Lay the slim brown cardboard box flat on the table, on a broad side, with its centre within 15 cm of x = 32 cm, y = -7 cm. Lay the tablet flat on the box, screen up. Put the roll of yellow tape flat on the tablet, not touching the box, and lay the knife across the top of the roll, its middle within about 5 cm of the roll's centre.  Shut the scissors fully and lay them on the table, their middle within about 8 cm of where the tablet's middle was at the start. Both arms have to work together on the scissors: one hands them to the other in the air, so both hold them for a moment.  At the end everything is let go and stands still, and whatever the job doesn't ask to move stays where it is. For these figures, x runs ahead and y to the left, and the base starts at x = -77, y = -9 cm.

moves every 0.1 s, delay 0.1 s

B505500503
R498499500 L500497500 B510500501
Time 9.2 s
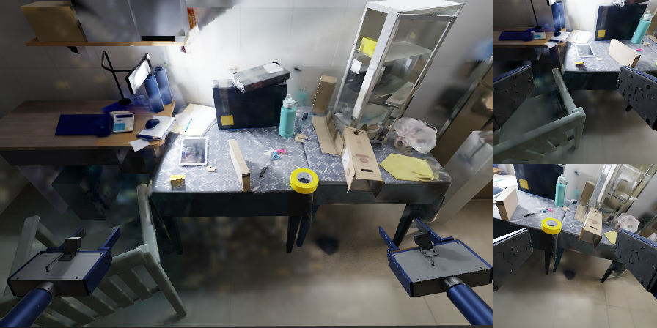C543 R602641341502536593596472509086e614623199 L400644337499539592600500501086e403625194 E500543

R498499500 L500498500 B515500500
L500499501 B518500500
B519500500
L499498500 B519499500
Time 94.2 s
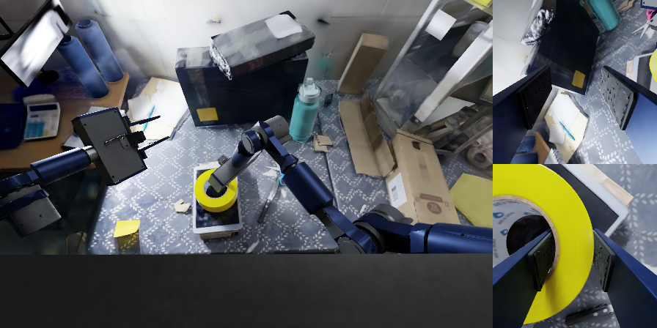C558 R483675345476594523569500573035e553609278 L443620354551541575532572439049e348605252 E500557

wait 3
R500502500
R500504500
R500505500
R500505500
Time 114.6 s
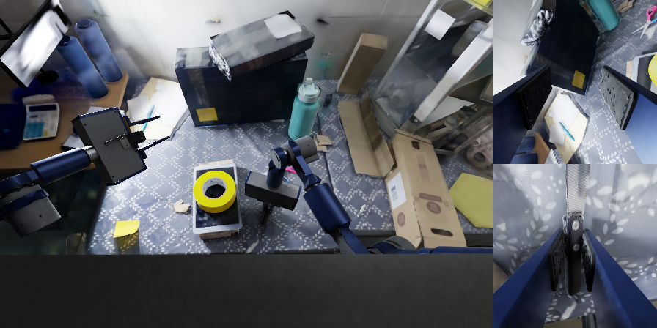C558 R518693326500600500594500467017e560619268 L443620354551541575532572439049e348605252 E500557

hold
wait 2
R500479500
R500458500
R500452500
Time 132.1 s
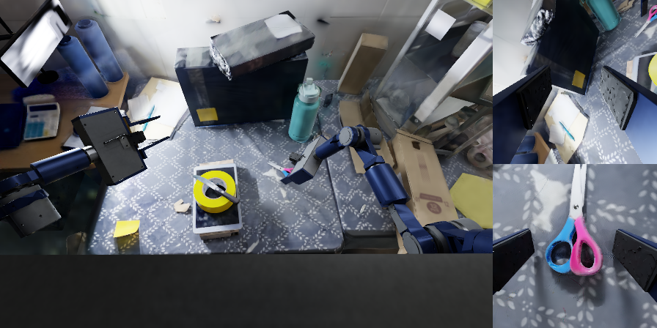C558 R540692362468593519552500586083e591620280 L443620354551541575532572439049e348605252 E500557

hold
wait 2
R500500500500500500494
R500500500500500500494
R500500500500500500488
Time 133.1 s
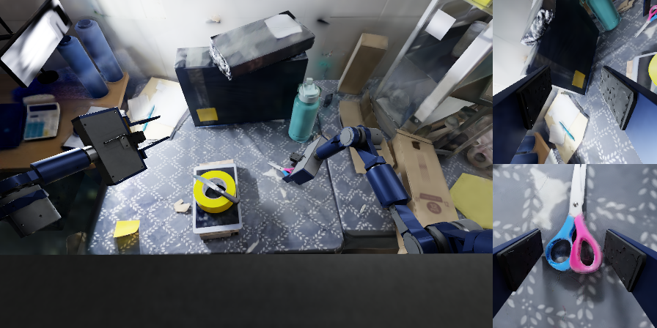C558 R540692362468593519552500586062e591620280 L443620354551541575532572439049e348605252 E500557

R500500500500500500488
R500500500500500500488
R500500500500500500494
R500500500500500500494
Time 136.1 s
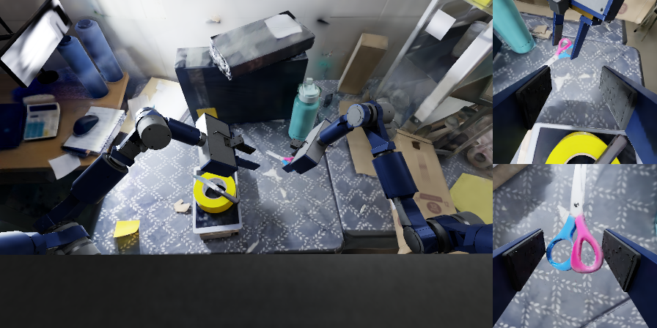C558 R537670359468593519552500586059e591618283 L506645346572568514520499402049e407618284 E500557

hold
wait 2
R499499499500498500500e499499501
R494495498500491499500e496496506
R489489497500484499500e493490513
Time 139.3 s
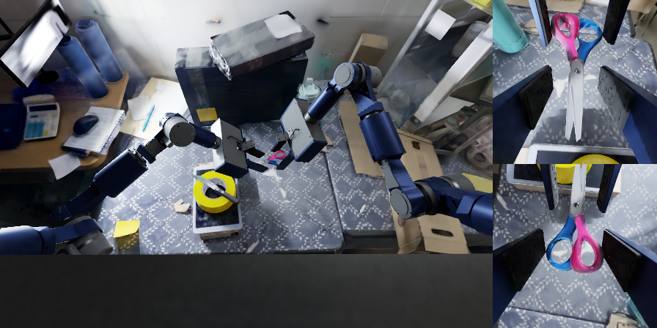C558 R523654352463593493480500598059e582604297 L513657351572569511515500401046e414616286 E500557

hold
hold
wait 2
L500500500500500500493
L500500500500500500493
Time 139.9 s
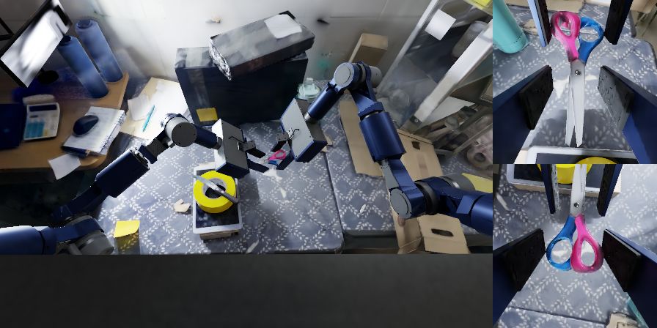C558 R523654352463593493480500598059e582604297 L514657351572568511515500401044e414616286 E500557

L500500500500500500485
L500500500500500500485
L500500500500500500485
L500500500500500500485
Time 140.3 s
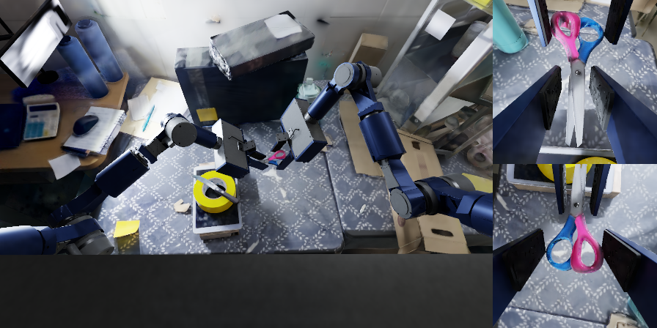C558 R523654352463593493480500598059e582604297 L514657351572568511515500401025e414616286 E500557

L500500500500500500487
L500500500500500500489
L500500500499500500490
L500500500499500500494
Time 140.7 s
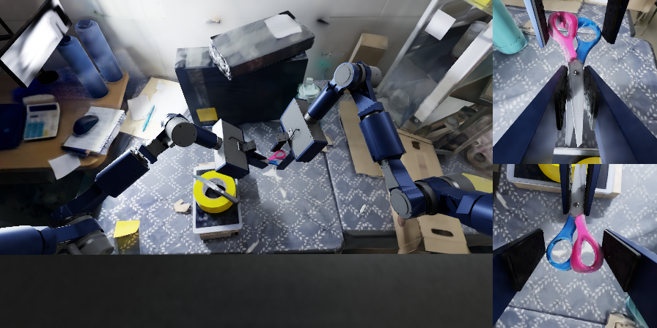C558 R523654352463593493479499598059e582604297 L514657350572569510514500401015e414616286 E500557

L500500500500500500494
L500500500500500500494
hold
hold
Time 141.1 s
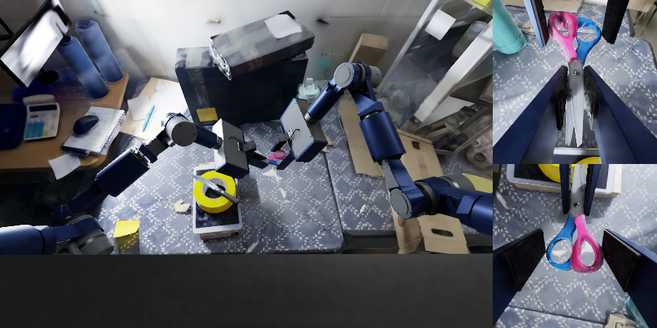C558 R523654352463593493479500598059e582604297 L514657350572569510514500401015e414616287 E500557

hold
R500500500500501500523
R500500500500501500523
R500501500501499500508
hold
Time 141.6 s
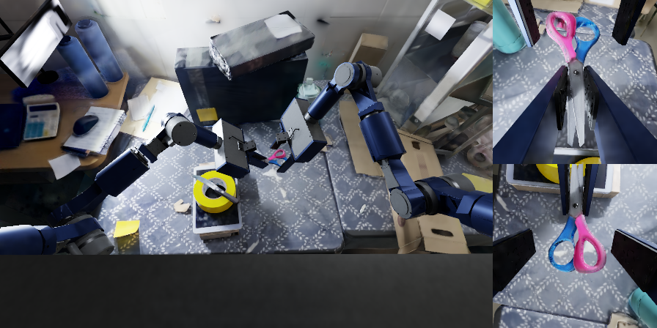C558 R523654352463593493481500598081e582604297 L514657350572568510514499401014e414616287 E500557

hold
hold
R508479502
R517458503
R520450505
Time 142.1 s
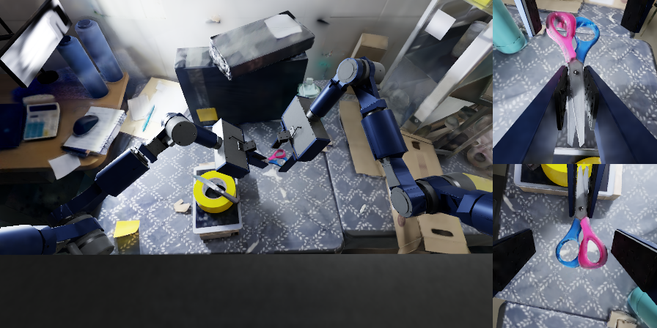C558 R525648351463593492480500598081e582603298 L514657350572568510514499401014e414615287 E500557

R520452504
R511473503
R503493502
hold
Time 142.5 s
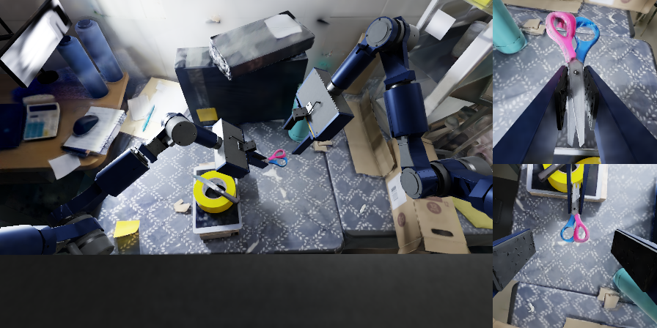C558 R531632353463592493480499598081e585597303 L514657350572568510514499401014e414615287 E500557

hold
hold
hold
L496502503499499499490e498502498
L483506511499495498490e494506493
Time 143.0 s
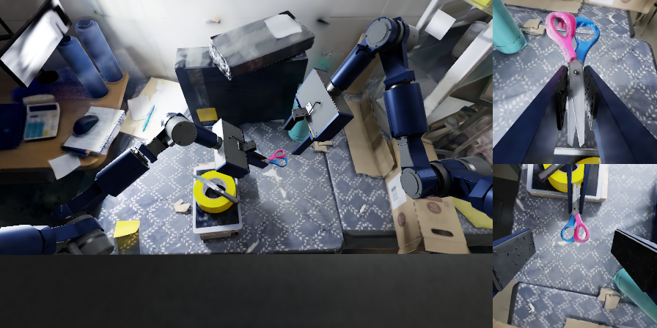C558 R531632353463592493480499598081e585597303 L513657351572568510514499401014e414616286 E500557

L465511520498490497490e488512486
L445518526498487496490e482516479
L426524530498484496490e478518473
L410529529498481498490e477519469
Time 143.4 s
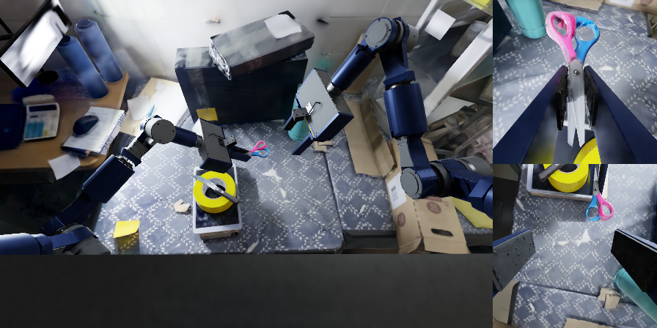C558 R531632353463592493480499598081e585597303 L496662361574565520529497404014e409620280 E500557

L397532523500479500490e476518465
L389533515501479501490e476516463
L386531507501480503490e478512466
L394525499501483505490e480508469
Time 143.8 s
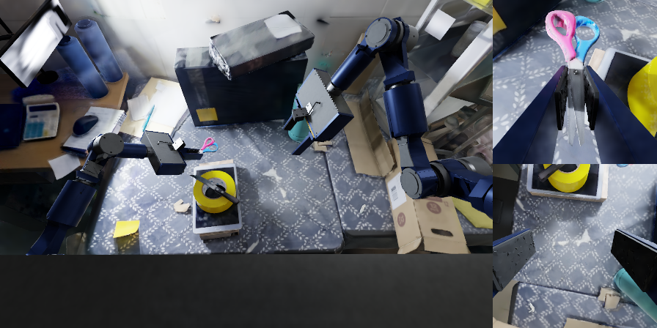C558 R531632353463592493480499598081e585597303 L452675369564564542557497418014e400627266 E500557

L406519494501485506490e483506473
L428513492501489505490e488504479
L457508493501494503490e493502487
L484503497e497501495
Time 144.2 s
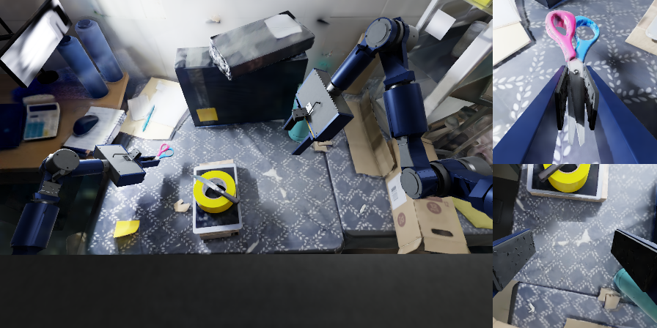C558 R531632353463592493480499598081e585597303 L415682367549568554572504430014e393629256 E500557

L498500499
hold
hold
hold
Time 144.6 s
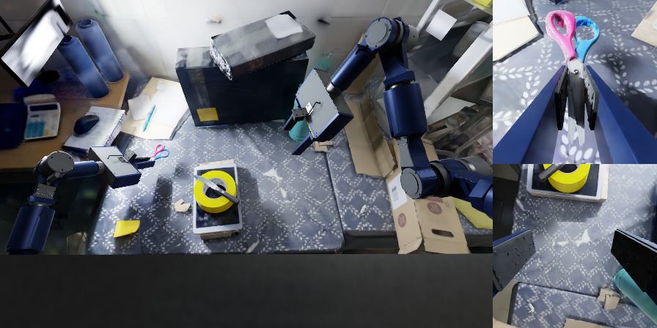C558 R531632353463592493480499598081e585597303 L413682367548568555572504431014e392630254 E500557

hold
L500503500
L500505500
L500504500
L500505500
L500506500
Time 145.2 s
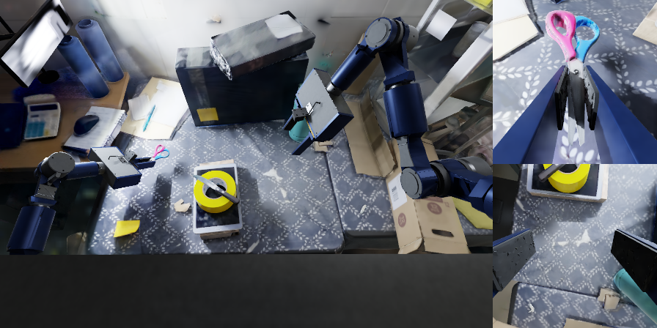C558 R531632353463592493480499598081e585597303 L413683367548568555572505431014e392630254 E500557

L500506500
L500505500
L501505500
L501505500
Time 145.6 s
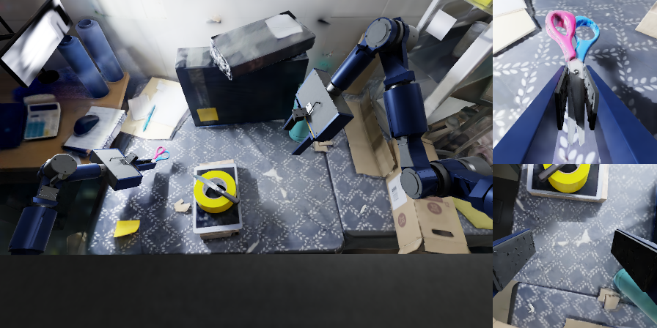C558 R531632353463592493480499598081e585597303 L412686367548568555572505431014e392630254 E500557

L500505500
L500505500
L500505500
L500506500
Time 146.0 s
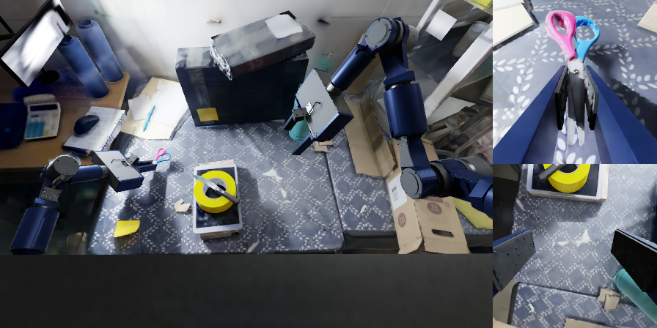C558 R531632353463592493480499598081e585597303 L413688367548568555572505431014e393630254 E500557

L500505500
L500503500
L500503500
L500504500
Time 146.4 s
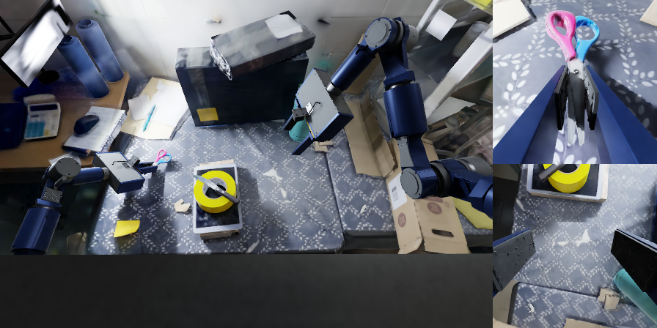C558 R531632353463592493480499598081e585597303 L413690366548568555572504431014e393630254 E500557

L500504500
L500503500
L500503500
L500504500
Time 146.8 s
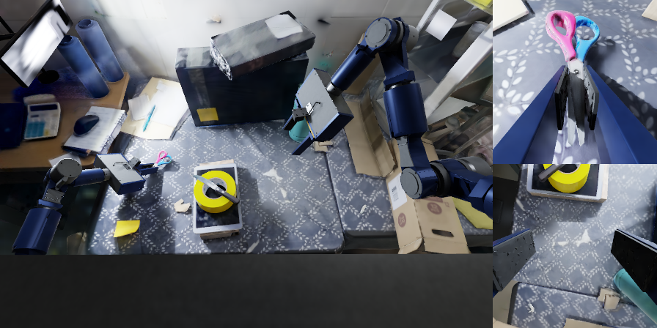C558 R531632353463592493480499598081e585597303 L413692366548568555572504431014e393630254 E500557

L500500500
L500500500
hold
hold
L500499500
L500498500
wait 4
L500500500500500500521
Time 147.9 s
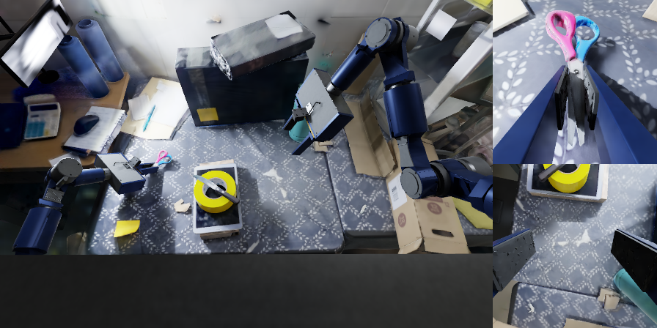C558 R531632353463592493480499598081e585597303 L413692367548568555572504431014e393630255 E500557

L500500500500500500521
L500500500500500500508
hold
hold
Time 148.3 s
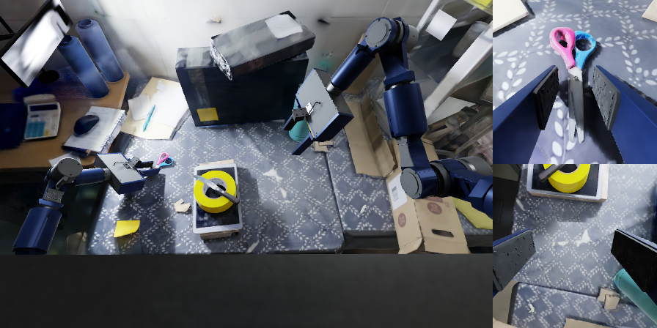C558 R531632353463592493480499598081e585597303 L413691366549568555572504431034e393630255 E500557

hold
L500485500
L500470500
L491463491
L482461482
L479462478
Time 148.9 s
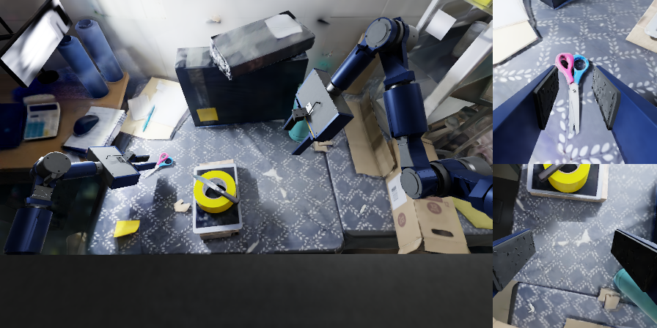C558 R531632353463592493480499598081e585597303 L412678364549567555572504431034e391630253 E500557

L480461478
L488478487
L497495497
hold
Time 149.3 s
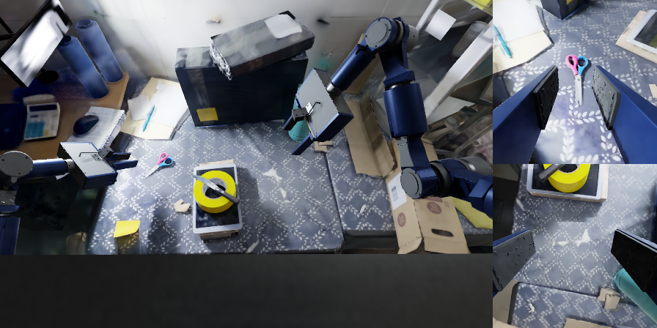C558 R531632353463592493480499598081e585597303 L404666358548568556572505431034e386629248 E500557

hold
hold
hold
hold
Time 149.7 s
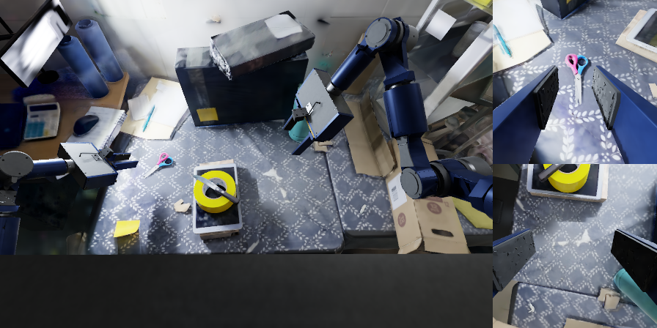C558 R531632353463592493480499598081e585597303 L404666358548568555572505431034e386629248 E500557

hold
hold
hold
hold
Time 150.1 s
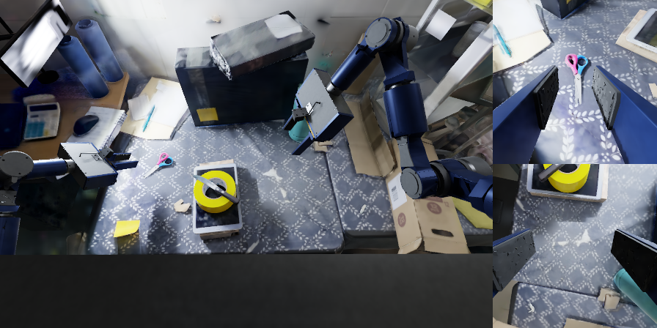C558 R531632353463592493480499598081e585597303 L404666358548568555572505431034e386629248 E500557

hold
hold
hold
hold
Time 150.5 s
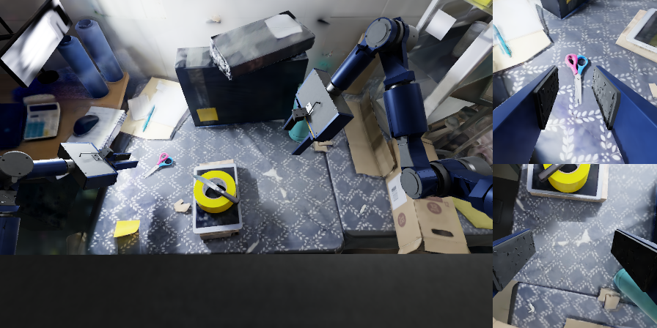C558 R531632353463592493480499598081e585597303 L404666358548568555572505431034e386629248 E500557

done
